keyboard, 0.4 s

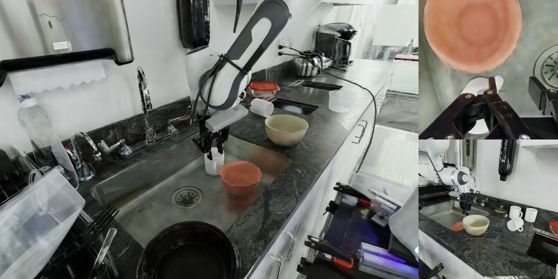R 8 423 653, 12 99 4, -79 12 -60, 42. Camera 570, -1 49 87, 100 3 0

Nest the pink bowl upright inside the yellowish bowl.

> d12 f4 s26 i1 l2
